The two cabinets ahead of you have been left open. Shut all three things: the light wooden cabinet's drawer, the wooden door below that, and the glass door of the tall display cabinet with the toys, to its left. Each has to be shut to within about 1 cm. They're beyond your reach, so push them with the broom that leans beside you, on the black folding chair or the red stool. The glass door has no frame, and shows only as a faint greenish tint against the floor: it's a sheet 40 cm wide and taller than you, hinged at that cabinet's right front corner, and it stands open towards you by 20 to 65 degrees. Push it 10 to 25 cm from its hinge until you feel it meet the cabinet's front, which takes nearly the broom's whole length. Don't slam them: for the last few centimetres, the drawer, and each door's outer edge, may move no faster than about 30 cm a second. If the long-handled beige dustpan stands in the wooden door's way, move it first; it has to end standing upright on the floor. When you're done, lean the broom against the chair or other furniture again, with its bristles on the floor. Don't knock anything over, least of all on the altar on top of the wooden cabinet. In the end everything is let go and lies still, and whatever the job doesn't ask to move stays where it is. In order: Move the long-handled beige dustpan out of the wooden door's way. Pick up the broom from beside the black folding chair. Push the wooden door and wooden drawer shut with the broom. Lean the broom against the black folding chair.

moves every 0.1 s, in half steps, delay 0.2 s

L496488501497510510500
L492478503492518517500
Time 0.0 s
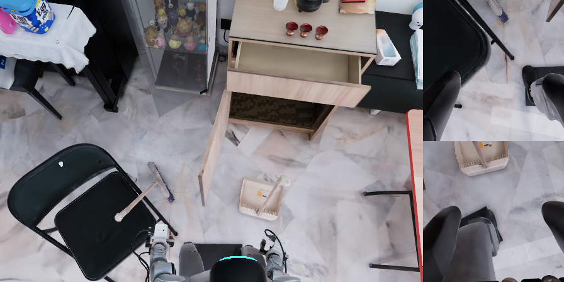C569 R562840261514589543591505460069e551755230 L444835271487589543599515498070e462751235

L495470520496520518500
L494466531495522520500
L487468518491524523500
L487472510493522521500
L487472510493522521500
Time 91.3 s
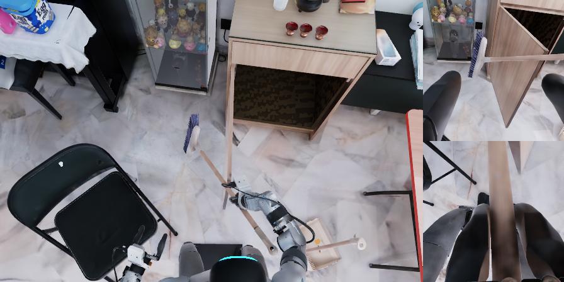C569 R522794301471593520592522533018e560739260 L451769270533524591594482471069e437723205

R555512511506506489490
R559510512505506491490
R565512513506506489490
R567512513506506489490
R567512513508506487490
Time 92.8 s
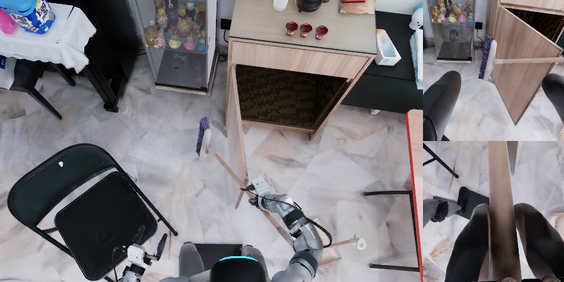C569 R541798300475594522590515541018e571735257 L451769270533524591594482471069e437723205

R566500519508508489490
R570498521510506487490
R572498522510506487490
R574498522512508487490
R574496522512508487490
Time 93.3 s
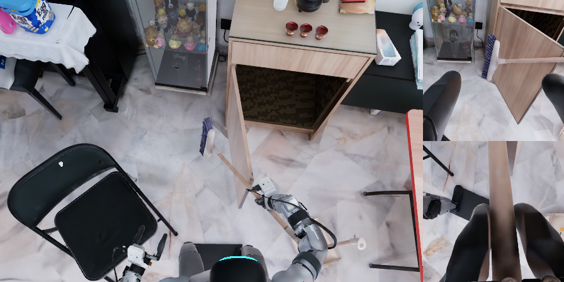C569 R547798301475594522589513544018e573733257 L451769270533524591594482471069e437723205

R564496523510508487490
R564494523510508487490
R566494521510508487490
R572492522512506487490
R576492522512506487490
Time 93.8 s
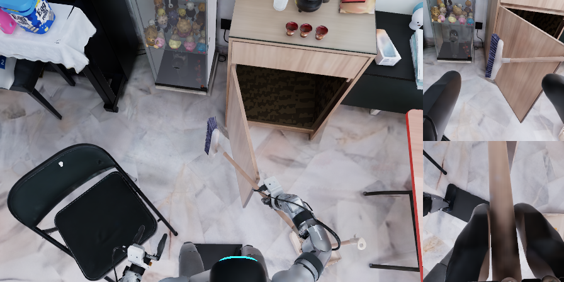C569 R553798302477594523588510546018e575732256 L451769270533524591594482471069e437723205

R575490524512506485490
R575490524512508485490
R566490523512508487490
R566488521512508487490
R568486521512508487490
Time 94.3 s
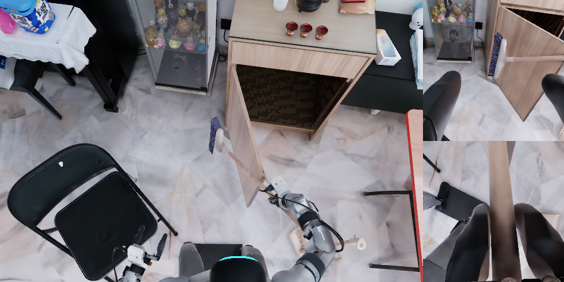C569 R560797302478594525587507548018e577730255 L451769270533524591594482471069e437723205

R572484522514508488490
R576486522514508488490
R578484523514508488490
R578486521512508487490
R578484519512508485490
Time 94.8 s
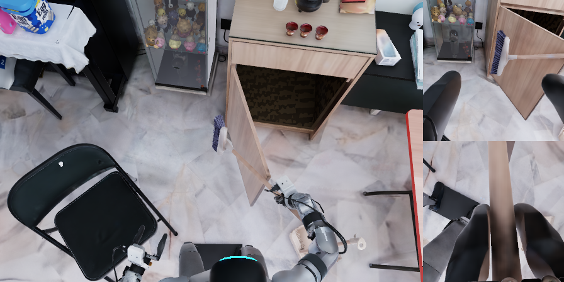C569 R565796303479594527586505550018e578728255 L451769270533524591594482471069e437723205

R578482517512508485490
R578480517514510488490
R580482517514510488490
R580482517512510487490
R579482513512510487490
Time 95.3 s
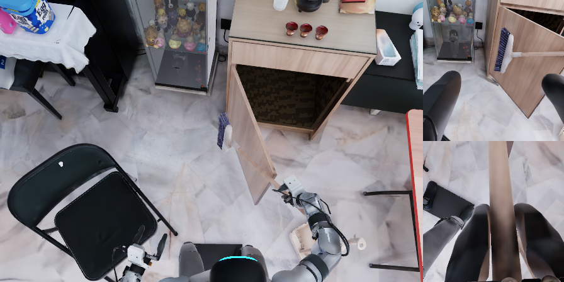C569 R572795305479593530585502552018e580727254 L451769270533524591594482471069e437723205

R577480510512510485490
R579478511512510485490
R580480509512510487490
R578480506512512487490
R578480506512512487490
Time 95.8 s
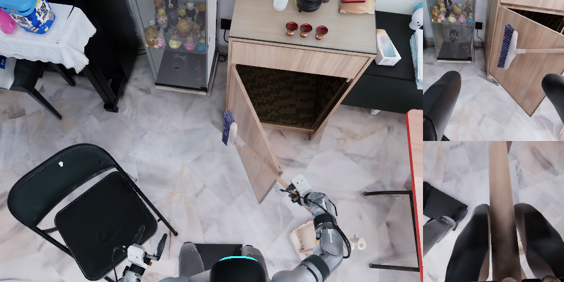C569 R579793305480592533584499554018e581726253 L451769270533524591594482471069e437723205

R576480506510512487490
R572482506510512487490
R568482503508512487490
R566482503510512487490
R564482503508512487490
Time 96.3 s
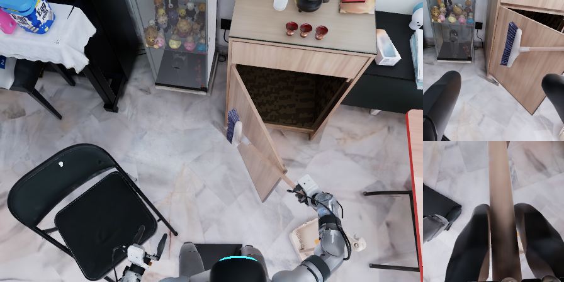C569 R585792306481592536584496555018e581726253 L451769270533524591594482471069e437723205

R564482503508514487490
R564482501508514487490
R564482501508514487490
R563482500508514487490
R563484500508514489490
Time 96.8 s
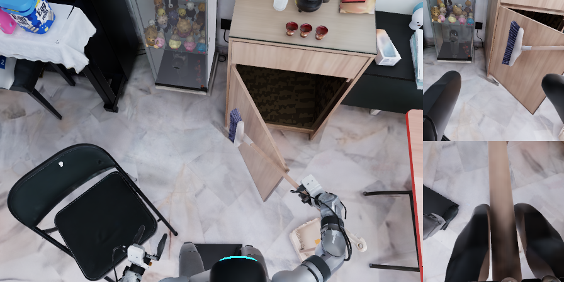C569 R587790306482591537583494555018e581725253 L451769270533524591594482471069e437723205

R561484500508514489490
R561484500508514489490
R559484500508514487490
R559484500508514489490
R559484500508514487490
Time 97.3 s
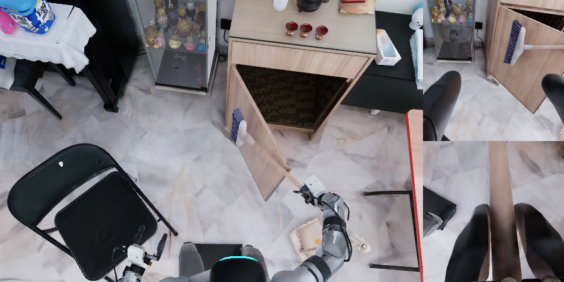C569 R590790305482591538583493555018e582725253 L451769270533524591594482471069e437723205

R559484500508514489490
R559484500508514489490
R559484500508514489490
R557486500508514487490
R554486501508514489490
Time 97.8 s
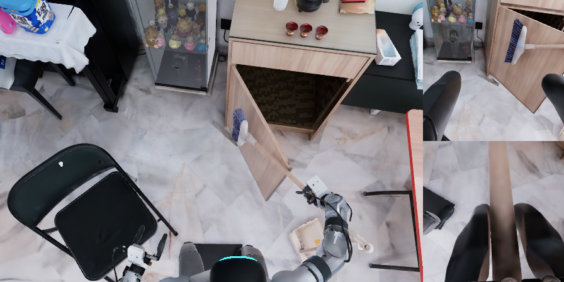C569 R592789305482591538583492556018e582725252 L451769270533524591594482471069e437723205

R552486501508514489490
R550486501506514489490
R548486500506514489490
R548486500506514489490
R548488500505516491490
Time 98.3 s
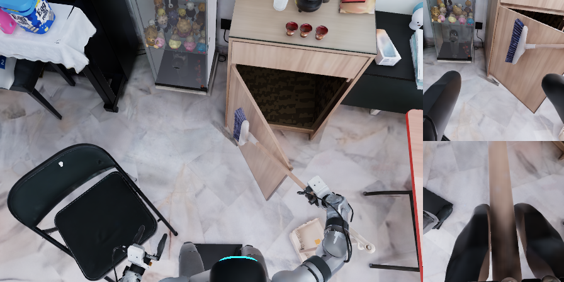C569 R593789305483591539582492556018e582725252 L451769270533524591594482471069e437723205

R544490502505514491490
R538490501505512493490
R526492501505510495490
R514496502503506496490
R508498501
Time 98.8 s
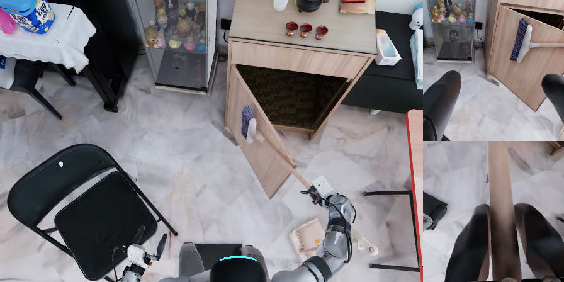C569 R597787305488591541584488552018e582724252 L451769270533524591594482471069e437723205

R508498501
R506498501
R506498501
R506498501
R506500499
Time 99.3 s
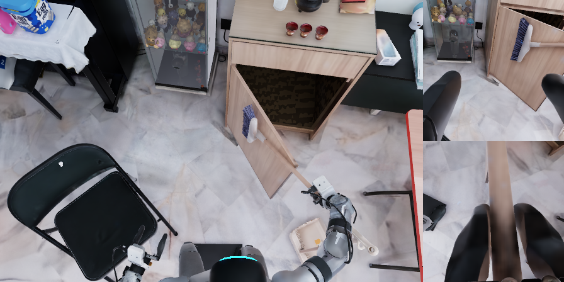C569 R598787305488590541585488551018e582724252 L451769270533524591594482471069e437723205

R506500499
R504500499
hold
hold
R507494491
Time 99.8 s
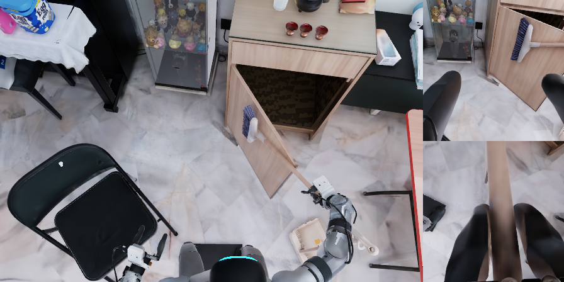C569 R598787305489590542585487551018e583724252 L451769270533524591594482471069e437723205

R513488482
R515486476
R514486474
R514486474
R509490481
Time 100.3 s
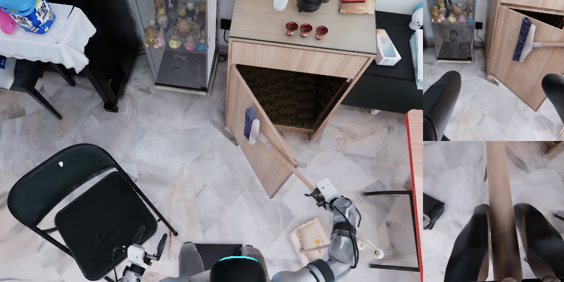C569 R600785302489590542585486551018e585722248 L451769270533524591594482471069e437723205

R489498488499498506490
R473506492499498508490
R463508493498496512490
R454510494498496514490
R448512495498494516490
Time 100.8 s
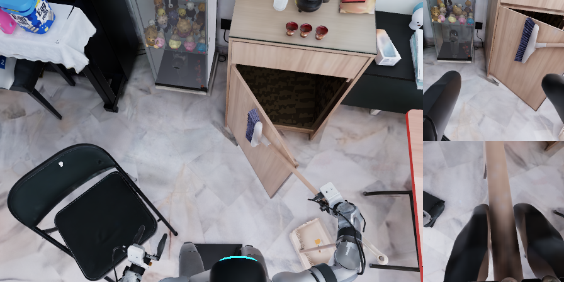C569 R602784298490590542586486549019e588720245 L451769270533524591594482471069e437723205

R448512495498492516490
R443512490498490518490
R437512486497488520490
R432514483495488524490
R425516484495486526490
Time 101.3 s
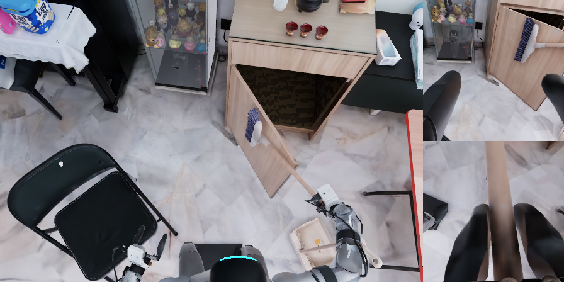C569 R599785297490590543588488547019e588719243 L451769270533524591594482471069e437723205

R422516481494484527490
R422514481497486526490
R424512480497486526490
R424512482497486526490
R428512478496486528490
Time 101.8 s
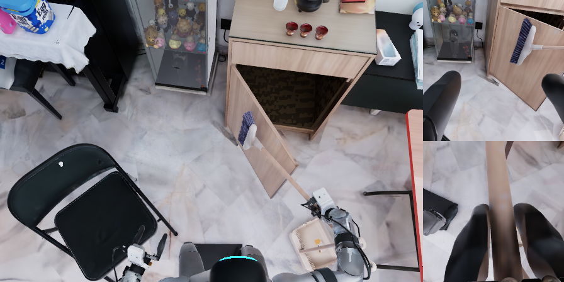C569 R593787294484590541588494547019e589719240 L451769270533524591594482471069e437723205

R431512473496488528490
R436512469498488528490
R433510471500488528490
R431508473502488529490
R431506473502488529490
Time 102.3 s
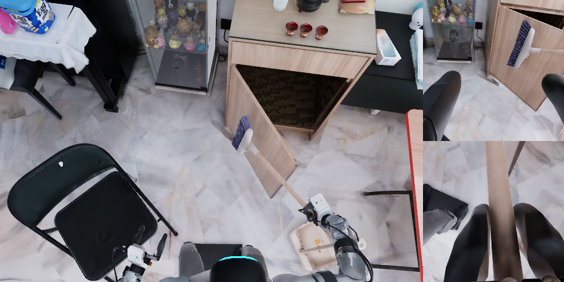C569 R589790288479589540589500545019e590719237 L451769270533524591594482471069e437723205

R431506471500490530490
R433506473500490530490
R438506469500490528490
R440504468502490529490
R442504464502490529490
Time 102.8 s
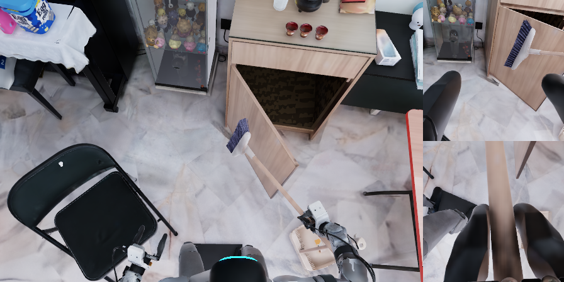C569 R586792283474588540590507544019e591719234 L451769270533524591594482471069e437723205

R442502466502490529490
R442500466502490529490
R442500464502492529490
R441502462502492531490
R442502464504492531490
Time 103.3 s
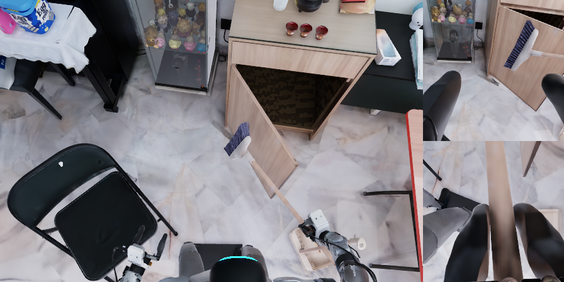C569 R584794276470586541590512541019e591718230 L451769270533524591594482471069e437723205

R444500464504492529490
R445498462504492529490
R445498460502494529490
R445498458502494529490
R445496460502494529490
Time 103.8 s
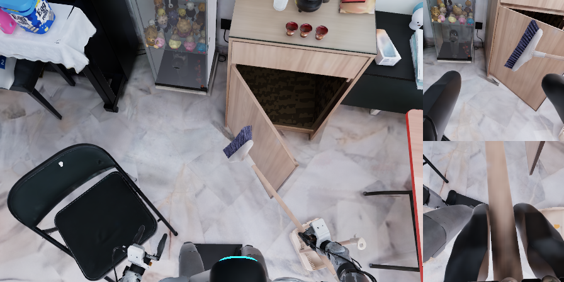C569 R584795269467584543591516538019e591718226 L451769270533524591594482471069e437723205

R445496460504494529490
R445496458502494531490
R445496458502494531490
R445498456502494529490
R448498455504494529490
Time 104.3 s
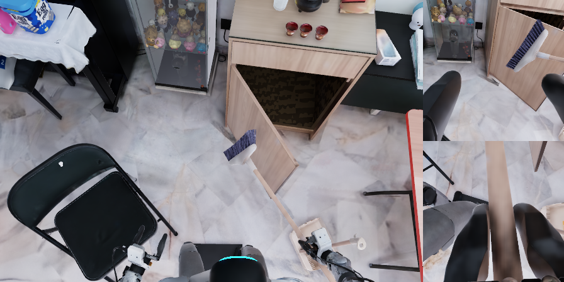C569 R583795262464582545591521535019e591718222 L451769270533524591594482471069e437723205

R448496453504496529490
R448494455504496529490
R448492455502496527490
R448494453502496527490
R446494450502496529490
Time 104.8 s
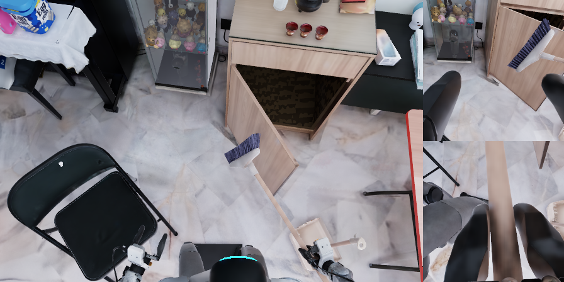C569 R583796255462579547592525532019e591718219 L451769270533524591594482471069e437723205

R446492452504496529490
R448490453504496527490
R448490451502498527490
R446490450502498527490
R446490450502498527490
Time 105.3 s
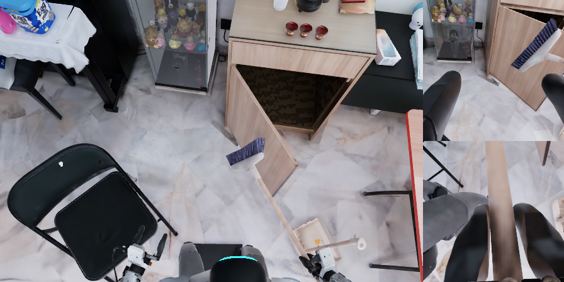C569 R582795248461578550592528528019e590718215 L451769270533524591594482471069e437723205

R446488450502498527490
R448488449502496527490
R449488447502498527490
R448488449502498527490
R446488448502498527490
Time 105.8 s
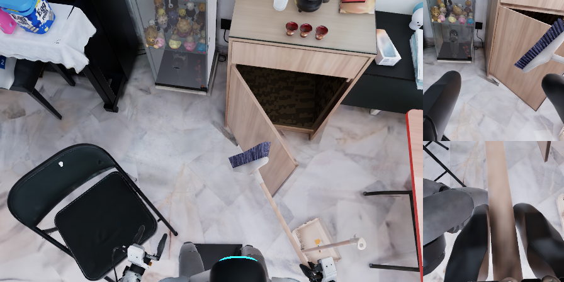C569 R582795242461576552592531525019e589718212 L451769270533524591594482471069e437723205

R446486448503498525490
R445484446503498525490
R445484446503498525490
R445484446502500527490
R445484444503500525490
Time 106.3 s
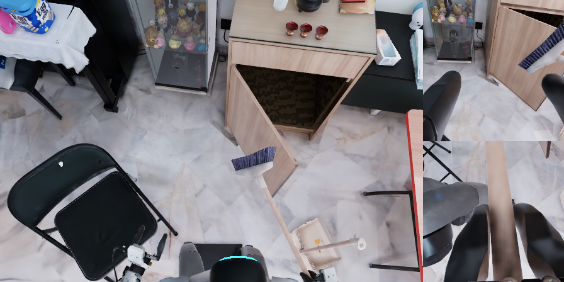C569 R581794235461575554592534521019e588719208 L451769270533524591594482471069e437723205

R445484444503500525490
R445484444503498525490
R443482446503498525490
R443480444501500522490
R443480444501500522490
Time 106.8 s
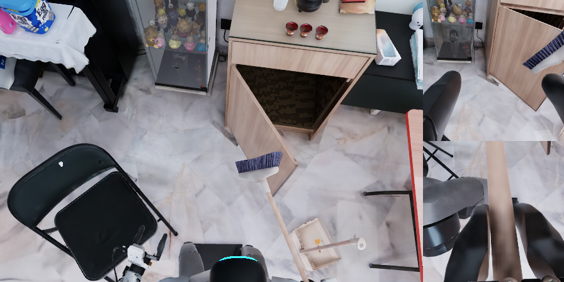C569 R580793228461573556592536516018e586719203 L451769270533524591594482471069e437723205

R441480446501500522490
R441478446503500525490
R439478443501500524490
R441480444501500522490
R441478446501500522490
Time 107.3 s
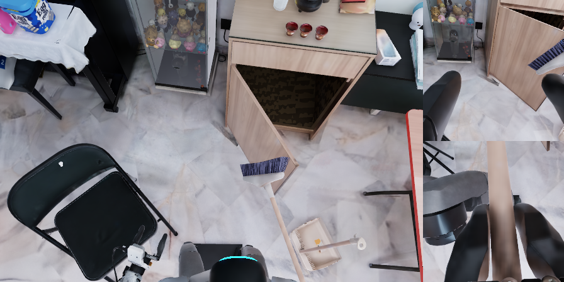C569 R578792221463572558592538512018e583719199 L451769270533524591594482471069e437723205

R439478445501500522490
R439476445501502522490
R437476443501502522490
R437476445501502522490
R435476445501502520490
